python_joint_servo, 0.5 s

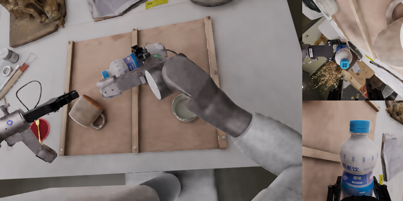R joints 19 37 -40 -120 -39 28 60, 421 -47 118, 51 45 -73, 77 14 62, 60. L joints 33 53 -12 -124 94 -39 16, 328 146 165, 48 -79 -38, 38 58 -72, 46. Camera 131 -218 706, 26 22 -94, -6 -97 -25
right.servo_j([0.338, 0.654, -0.692, -2.094, -0.682, 0.481, 1.041])
right.gripper.move(0.060)
left.servo_j([0.583, 0.920, -0.206, -2.171, 1.648, -0.685, 0.272])
left.gripper.move(0.046)

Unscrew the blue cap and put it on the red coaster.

right.gripper.move(0.019)
left.servo_j([0.220, 0.917, 0.136, -2.040, 1.676, -0.670, 0.330])
left.gripper.move(0.047)
